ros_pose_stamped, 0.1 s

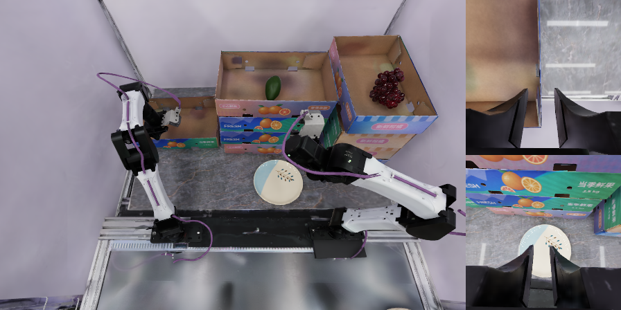R 207 -125 304, 85 6 -52, 3 -100 -8, 24. L 401 400 133, -1 -26 -97, -100 1 1, 36. Camera -180 47 955, 49 3 -87, -1 -100 -5
right_pose: {position: {x: 0.2068, y: -0.1250, z: 0.3040}, orientation: {x: -0.871, y: 0.007, z: -0.490, w: 0.039}}
right_gripper: {position: 0.0240}
left_pose: {position: {x: 0.4006, y: 0.3997, z: 0.1330}, orientation: {x: 0.697, y: -0.705, z: 0.089, w: 0.097}}
left_gripper: {position: 0.0363}

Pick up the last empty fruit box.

right_pose: {position: {x: 0.1821, y: -0.1115, z: 0.2601}, orientation: {x: -0.871, y: 0.020, z: -0.490, w: -0.013}}
right_gripper: {position: 0.0238}
left_pose: {position: {x: 0.4006, y: 0.3997, z: 0.1329}, orientation: {x: 0.697, y: -0.705, z: 0.089, w: 0.097}}
left_gripper: {position: 0.0360}
